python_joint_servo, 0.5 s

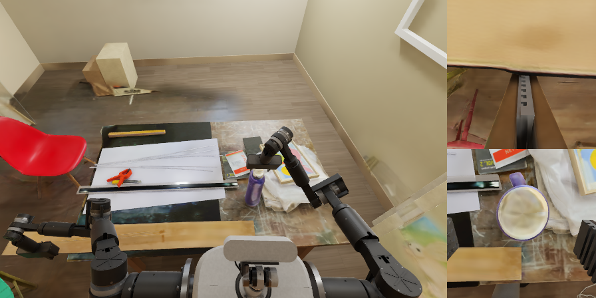R joints -22 95 57 -89 28 129 46, 537 -91 355, 34 0 -94, 1 -100 0, 79. L joints -137 -58 4 -61 45 95 84, 202 953 7, -1 0 -100, 10 -99 0, 0. Camera -104 77 1237, 65 1 -76, 3 -100 1
right.servo_j([-0.386, 1.663, 0.986, -1.547, 0.486, 2.260, 0.798])
right.gripper.move(0.079)
left.servo_j([-2.398, -1.007, 0.078, -1.058, 0.790, 1.655, 1.468])
left.gripper.move(0.000)

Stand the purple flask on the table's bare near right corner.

right.servo_j([-0.486, 1.628, 0.933, -1.557, 0.454, 2.161, 0.797])
right.gripper.move(0.080)
